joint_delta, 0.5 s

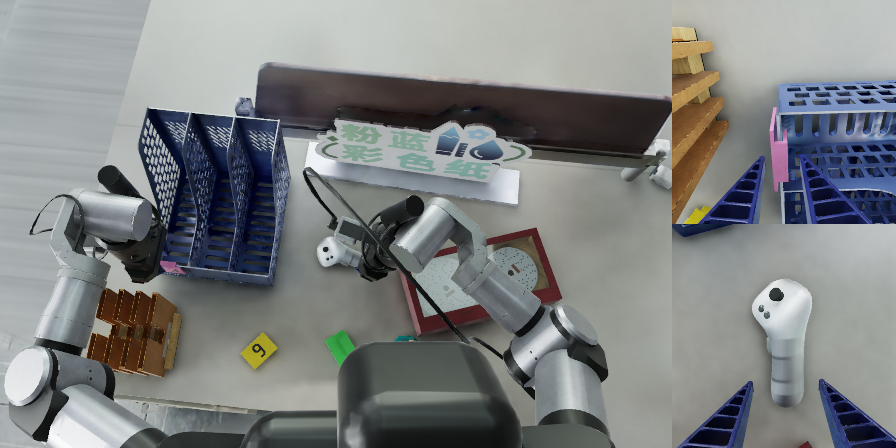R joints -48 -24 39 -86 -49 78 -110, 412 -8 68, 15 40 -90, 93 -37 -1, 55. L joints -38 61 -23 -77 67 89 -4, 396 394 106, 1 1 -100, 99 -14 0, 31. Camera 71 49 1255, 33 0 -94, -2 -100 0

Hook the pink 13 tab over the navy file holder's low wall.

R500500500500500500500501 L503491496515497489510494
